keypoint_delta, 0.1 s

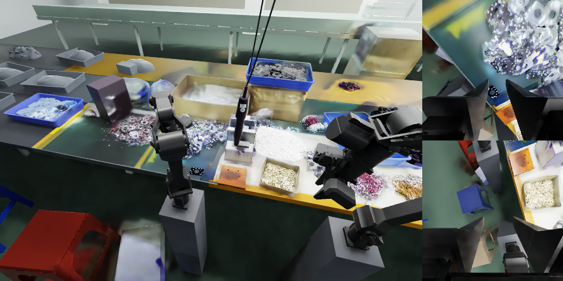R 290 467 304, -37 93 2, 47 17 87, 53. L -153 604 623, 11 99 12, 66 -16 73, 31. Camera 715, 0 68 73, 100 0 0

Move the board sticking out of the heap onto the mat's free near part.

R500500500502501504498499496 L522512531496502489501498496
